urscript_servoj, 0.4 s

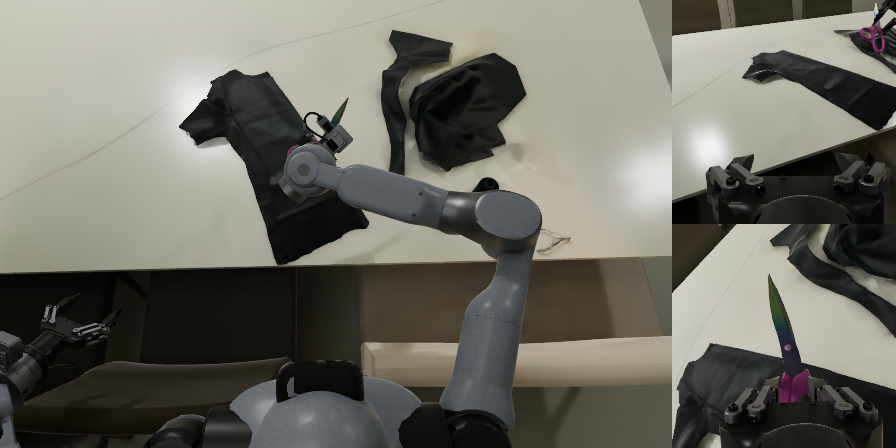R joints -145 -74 114 84 155 30 69, 664 11 209, 65 -5 -75, -56 -71 -44, 32. L joints 133 -53 -111 -122 -52 34 51, 294 455 230, 76 -31 -57, -37 -93 3, 90. Camera -15 -19 1259, 41 0 -91, -2 -100 -1
servoj([-2.5286, -1.2869, 1.9881, 1.4747, 2.7088, 0.5157, 1.2000]) # right
rq_move(165) # right
servoj([2.3179, -0.9232, -1.9398, -2.1300, -0.9161, 0.6016, 0.8836]) # left
rq_move(0) # left

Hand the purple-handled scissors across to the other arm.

servoj([-2.5398, -1.2855, 2.0097, 1.4777, 2.7108, 0.5300, 1.2180]) # right
rq_move(255) # right
